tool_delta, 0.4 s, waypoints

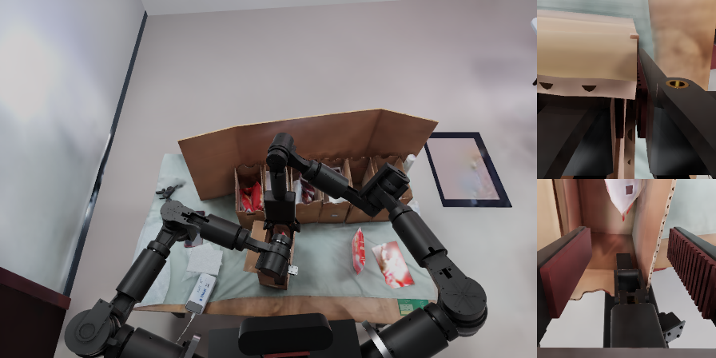R 22 1058 444, 5 97 -24, 99 -8 -11, 55. L 13 1185 339, -1 100 0, -13 0 -99, 5. Camera 1300, -2 84 55, 100 3 0

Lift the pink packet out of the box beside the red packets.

R498489504499501500501 L502501498500500501495
